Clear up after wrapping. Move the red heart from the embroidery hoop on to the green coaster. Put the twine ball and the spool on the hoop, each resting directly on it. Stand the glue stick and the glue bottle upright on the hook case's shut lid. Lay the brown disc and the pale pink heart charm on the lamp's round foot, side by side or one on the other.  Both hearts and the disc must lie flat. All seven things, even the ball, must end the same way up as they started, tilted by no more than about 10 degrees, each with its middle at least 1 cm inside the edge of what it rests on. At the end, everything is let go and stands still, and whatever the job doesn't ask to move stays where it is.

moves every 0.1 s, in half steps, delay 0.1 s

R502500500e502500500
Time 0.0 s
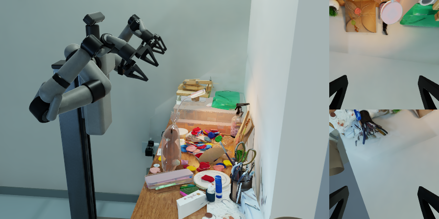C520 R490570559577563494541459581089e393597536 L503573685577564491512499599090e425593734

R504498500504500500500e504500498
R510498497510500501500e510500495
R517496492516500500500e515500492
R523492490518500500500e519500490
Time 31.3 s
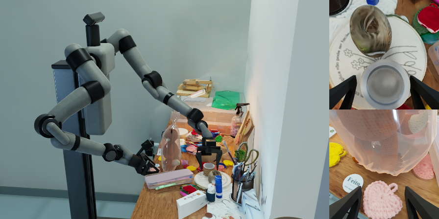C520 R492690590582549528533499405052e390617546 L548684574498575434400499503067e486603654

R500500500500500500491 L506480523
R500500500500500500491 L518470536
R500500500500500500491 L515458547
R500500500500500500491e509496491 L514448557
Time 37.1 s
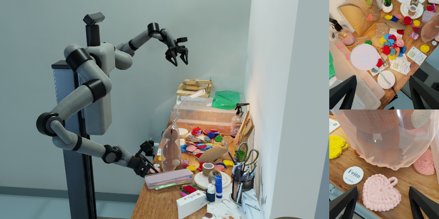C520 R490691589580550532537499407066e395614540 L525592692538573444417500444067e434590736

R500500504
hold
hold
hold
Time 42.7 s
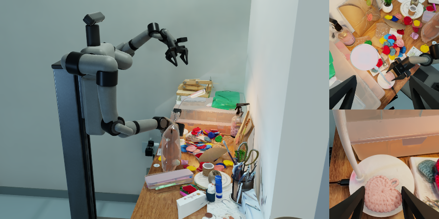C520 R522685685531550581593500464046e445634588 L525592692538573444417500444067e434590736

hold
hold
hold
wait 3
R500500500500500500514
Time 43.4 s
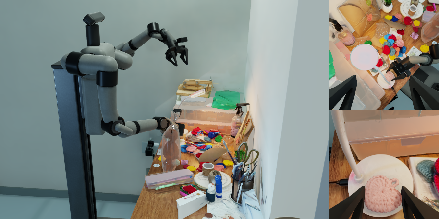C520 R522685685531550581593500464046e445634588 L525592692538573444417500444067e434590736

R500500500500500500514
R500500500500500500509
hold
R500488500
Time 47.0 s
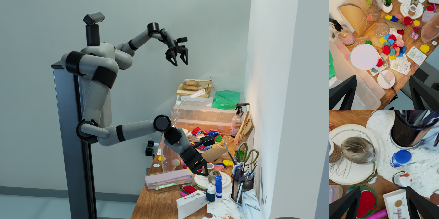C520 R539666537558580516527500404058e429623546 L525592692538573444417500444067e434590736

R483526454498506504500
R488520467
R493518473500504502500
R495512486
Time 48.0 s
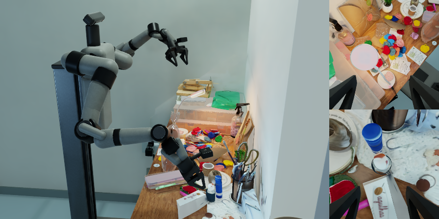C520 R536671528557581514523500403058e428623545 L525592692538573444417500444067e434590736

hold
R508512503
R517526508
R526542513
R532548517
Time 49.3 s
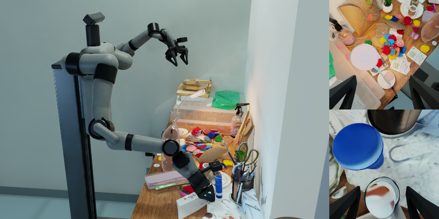C520 R547687532557581515523501403058e440623551 L525592692538573444417500444067e434590736

R502502504
R502502504
R502502504
R502502504
R502502504
hold
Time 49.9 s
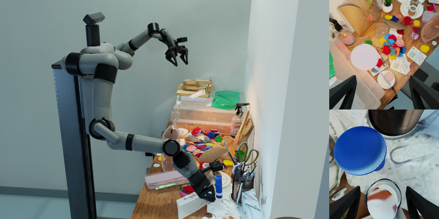C520 R547688532557581514523501403058e440623551 L525592692538573444417500444067e434590736

hold
hold
R500502500500500500495
R500502500500500500495
R500500500500500500491
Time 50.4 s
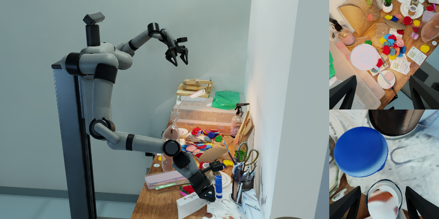C520 R547688532557581514523501403054e440623551 L525592692538573444417500444067e434590736

R500500500500500500491
R500500500500500500491
R500500500500500500491
R500500500500500500491
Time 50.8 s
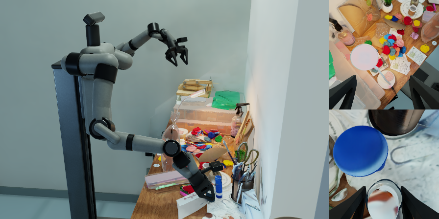C520 R547688532557581514523501403040e440623551 L525592692538573444417500444067e434590736

R500500500500500500491
R500500500500500500491
R500500500500500500491
R500490500500500500495
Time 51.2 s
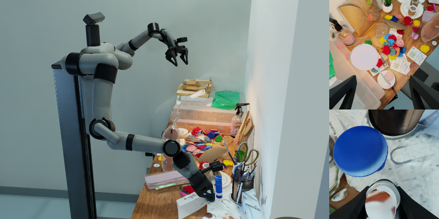C520 R547688532557581514523501403034e440623551 L525592692538573444417500444067e434590736

R500482500500500500495
R497478506500498500495
R493480509500498500505
R486480520
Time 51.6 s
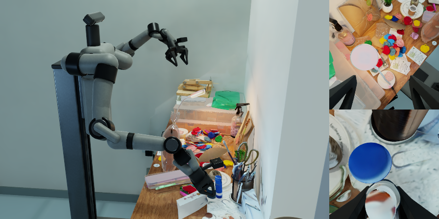C520 R548683534558580514525500403034e439623550 L525592692538573444417500444067e434590736

R479484530500498502500
R477486533500496500500
R479484528500496500500
R484494516
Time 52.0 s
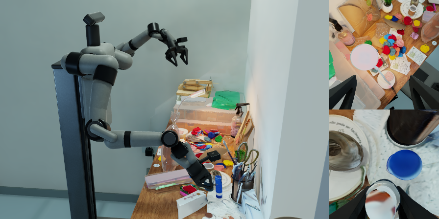C520 R545680541557580516527500404034e436624550 L525592692538573444417500444067e434590736

R492500501
R496502496
R496502496
R496500496
R496500496
R496502498
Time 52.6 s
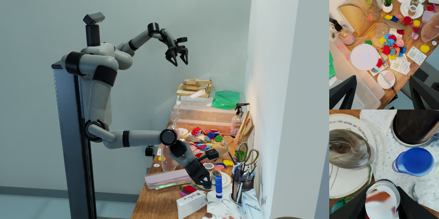C520 R544680541557581516527500404034e434625550 L525592692538573444417500444067e434590736

hold
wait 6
R494492517500498500500
R485484532500494500500
R474478555502488500500
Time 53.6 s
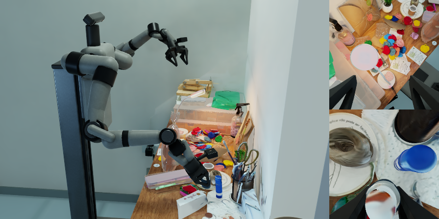C520 R543678544557580517529500404034e432625549 L525592692538573444417500444067e434590736

R463476566500486500500
R450478576500478500500
R440482577500472502500
R433498565500464504500
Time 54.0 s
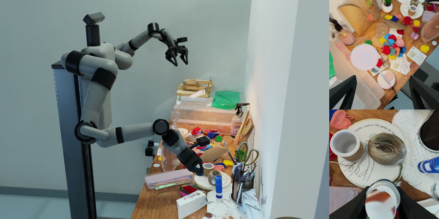C520 R533671559554580526545499411034e423623546 L525592692538573444417500444067e434590736

R432506557500458504500
R438522543498458504500
R451528533498458502500
R468538523500470502500
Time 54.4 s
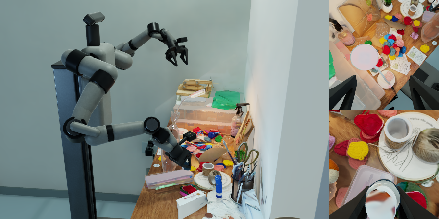C520 R523673567545580539566499425034e417619541 L525592692538573444417500444067e434590736

R480542516500482502500
R486540505500492504500
R492532503
R498520502
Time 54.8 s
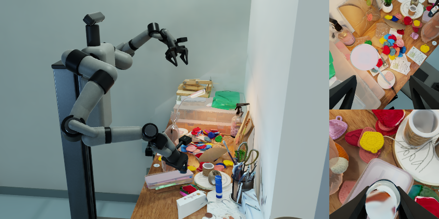C520 R520680569541581542572500430034e416618539 L525592692538573444417500444067e434590736

R498508504
R502500504
R502500504
R502500504
R502500504
hold
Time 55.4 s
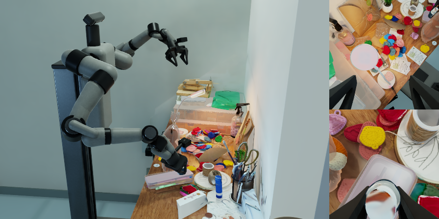C520 R520681569541581542572500430034e416618539 L525592692538573444417500444067e434590736

hold
hold
hold
hold
R500500500500500500520
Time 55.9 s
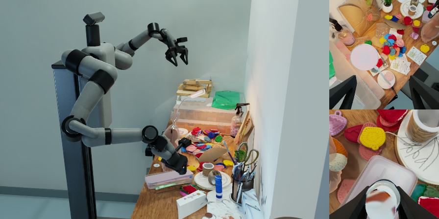C520 R520681569540581542572500431037e416618539 L525592692538573444417500444067e434590736

R500500500500500500520
R500500500500500500513
hold
R493488493
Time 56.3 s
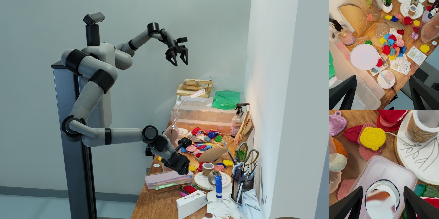C520 R520681569540581542572500431052e416617539 L525592692538573444417500444067e434590736

R486474485
R482462478
R474466481
R477474476
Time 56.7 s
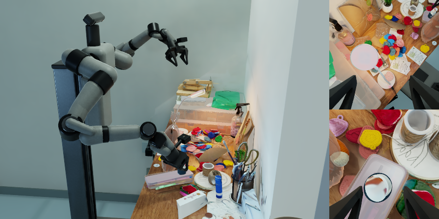C520 R519674565542580542572499431052e414615537 L525592692538573444417500444067e434590736

R487478469502500500500
R503480449504500498500
R515480436506500497500e503480486
R537484414506504495500
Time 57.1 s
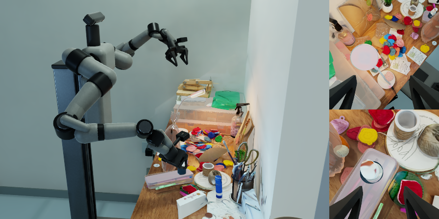C520 R519670557542578545572501431052e413613535 L525592692538573444417500444067e434590736

R557482408505502491500
R569482414505504491500
R571488430507504493500
R568490443505504493500
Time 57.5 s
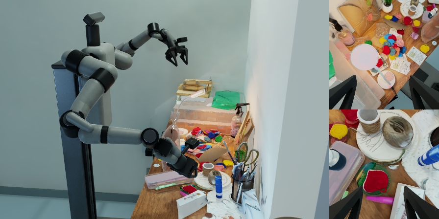C520 R530669539547574548571501429052e421610534 L525592692538573444417500444067e434590736

R565486445503504492500
R556486458503502494500
R547492465504502496500
R538496478
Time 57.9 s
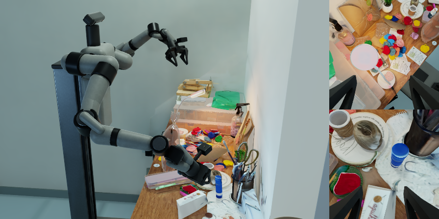C520 R541668529550572548569501428052e432609535 L525592692538573444417500444067e434590736

R531498485
R517498494
R508496499
hold
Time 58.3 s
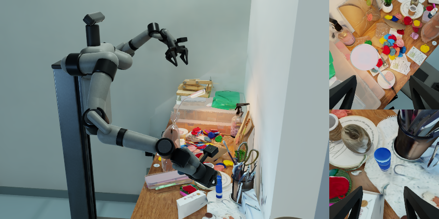C520 R545667527551571549569500427052e438609537 L525592692538573444417500444067e434590736

hold
hold
R507514509502500500495
R516526516502500500495
R527536529
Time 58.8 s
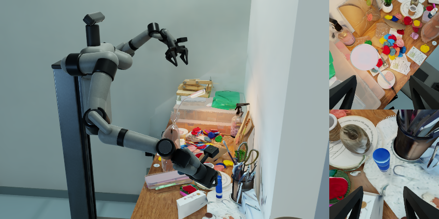C520 R546672529550571549569502428048e441610539 L525592692538573444417500444067e434590736

R536536532
R537532530
R535530526
R530524521
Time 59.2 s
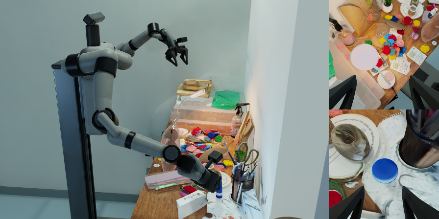C520 R551679535550571550569502428048e447612544 L525592692538573444417500444067e434590736

R526520519
R522512514
R517510510
R513504505
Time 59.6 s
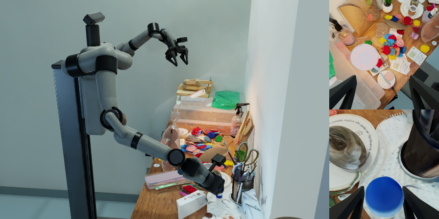C520 R554683538550571550569502428048e453612547 L525592692538573444417500444067e434590736

R508498501
R504496496
R503496494
R503498494
R504496496
R502496496
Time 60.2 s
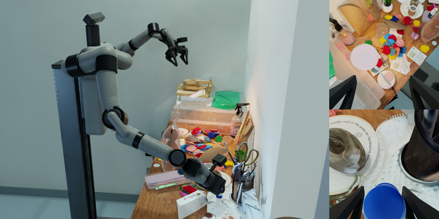C520 R555683538550571550569502428048e454612548 L525592692538573444417500444067e434590736

hold
hold
hold
hold
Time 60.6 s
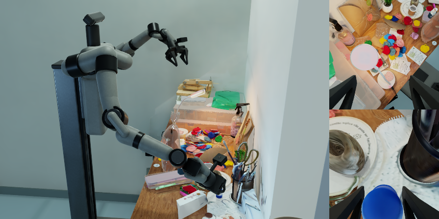C520 R555683538551571549569501428047e454612548 L525592692538573444417500444067e434590736

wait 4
R500502500500500500495
R500502500500500500495
R500502500500500500491
R500502502500500500491
R500502500500500500491
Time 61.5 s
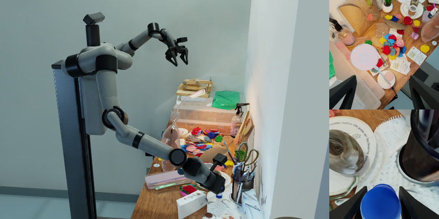C520 R556683538551571549569501428036e454611548 L525592692538573444417500444067e434590736

R500500500500500500491
R498502500500500500491
R500500500500500500491
R500500500500500500491
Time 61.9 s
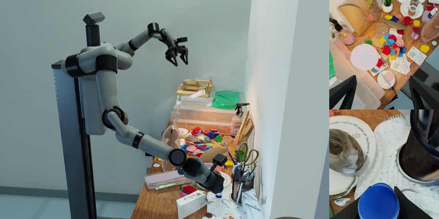C520 R555683538551571549569501428027e454612548 L525592692538573444417500444067e434590736

R500500502500500500495
R500490500500500500495
R500482500500500500495
R496478500500498500505
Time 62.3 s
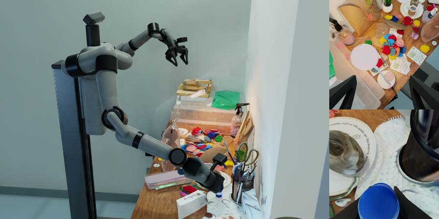C520 R556681538551570549569501428026e452612547 L525592692538573444417500444067e434590736

R488482503
R473484511500496502500
R463484516
R459488514498496502500
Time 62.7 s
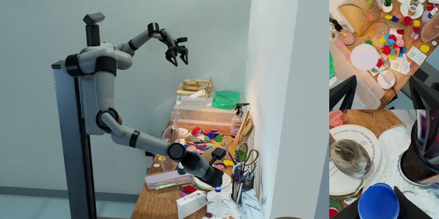C520 R553675540551570550570500429026e446612544 L525592692538573444417500444067e434590736

R459490512498496502500
R474496505
R490502497
R499500494
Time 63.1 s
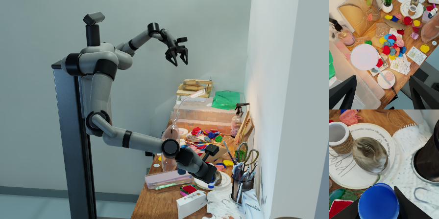C520 R548675543549571551572500431026e440613541 L525592692538573444417500444067e434590736

R499498494
R502496496
R501498494
hold
hold
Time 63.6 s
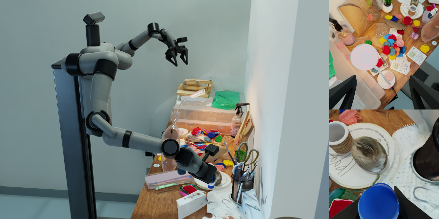C520 R547674542549571551572500431026e438613540 L525592692538573444417500444067e434590736

hold
R485492506500498500500
R471486513500496500500
R452482519500492500500
R438482525500492500500
R416484527500490502500
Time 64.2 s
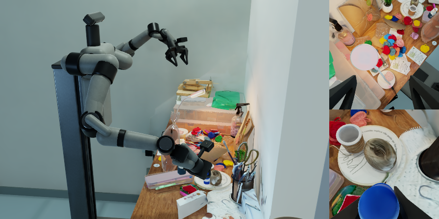C520 R540669545548570553574499433026e430612537 L525592692538573444417500444067e434590736

R403488532500488504500
R399502535498490504500
R402510541498492504500
R411518550501492506500
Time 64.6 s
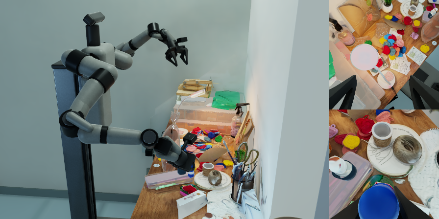C520 R521665552545570555579498438026e413610534 L525592692538573444417500444067e434590736

R421520555501494506500
R437520555
R451520553502496502500
R465524546
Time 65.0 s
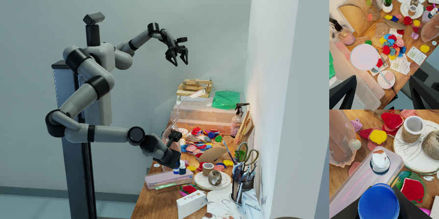C520 R511668561542571556580500440026e404610535 L525592692538573444417500444067e434590736

R478524537
R489528525e498498498
R490534519e504498498
R495530509
